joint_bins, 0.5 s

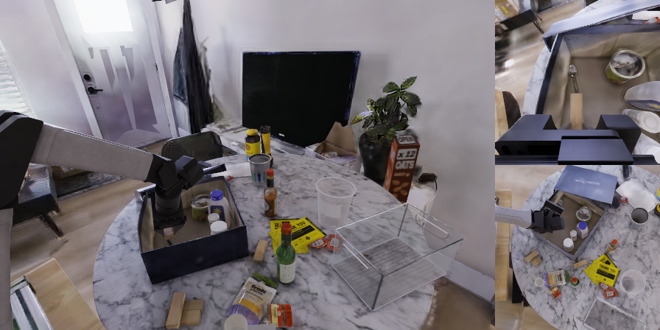R joints 3 111 76 -41 -34 -52, 373 87 95, 15 57 -81, 88 -46 -16, 23. Camera 131 -427 554, 67 58 -45, 63 -78 -6

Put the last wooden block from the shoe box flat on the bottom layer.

82 109 145 68 116 108 0
